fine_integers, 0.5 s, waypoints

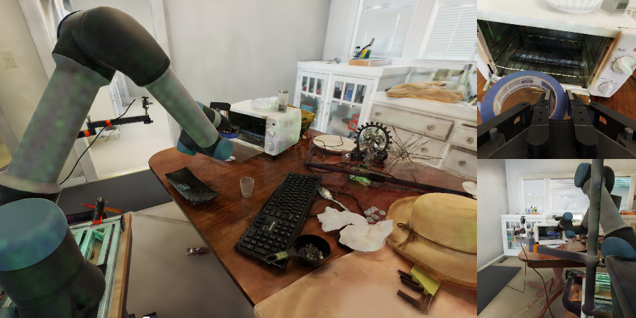R 567 517 142, 73 43 -53, 55 -83 8, 20. Camera 259 -392 489, 30 84 -46, 94 -34 -1
56681,51703,14221,-24509,-8039,-13928,1990

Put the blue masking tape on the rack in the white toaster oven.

67068,57768,11822,-24643,-7843,-13985,19
